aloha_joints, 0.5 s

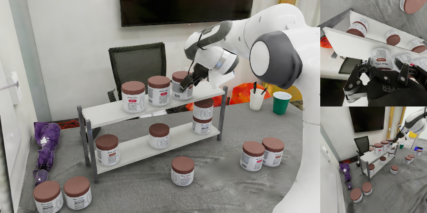R joints -4 22 0 -99 32 147 -57, 768 -5 330, 49 26 -83, -48 88 -1, 86. Camera -259 433 843, 84 -26 -48, -29 -96 0
[-0.063, 0.386, 0.007, -1.731, 0.555, 2.561, -0.996, 0.98]

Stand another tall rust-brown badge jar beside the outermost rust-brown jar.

[-0.073, 0.439, 0.021, -1.657, 0.579, 2.545, -1.012, 0.93]
